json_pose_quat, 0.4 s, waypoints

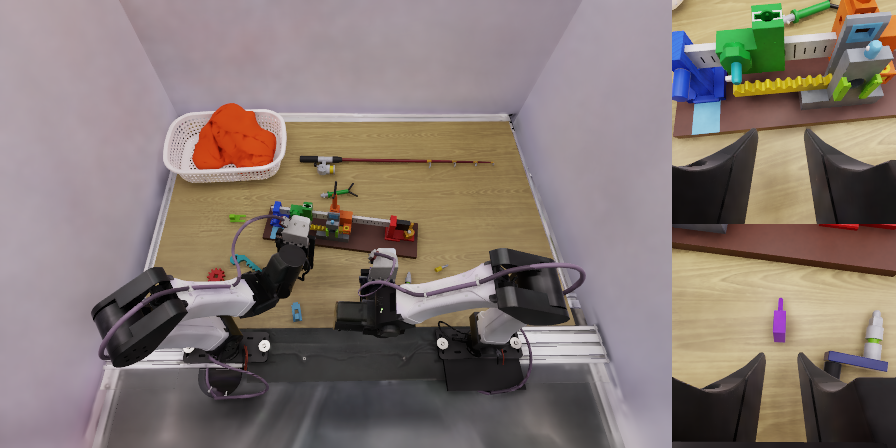R 139 -56 54, 83 -1 -56, -1 -100 1, 27. L 251 125 75, 91 -23 -33, -25 -97 0, 41. Camera -183 49 938, 49 -1 -87, -1 -100 1
{"right": {"position": [0.139, -0.056, 0.054], "rotation": [0.007, 0.882, -0.001, 0.471], "gripper": 0.027}, "left": {"position": [0.251, 0.125, 0.075], "rotation": [0.071, 0.810, -0.103, 0.573], "gripper": 0.041}}

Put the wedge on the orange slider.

{"right": {"position": [0.146, -0.054, 0.061], "rotation": [0.011, 0.876, -0.014, 0.481], "gripper": 0.028}, "left": {"position": [0.251, 0.125, 0.076], "gripper": 0.042}}
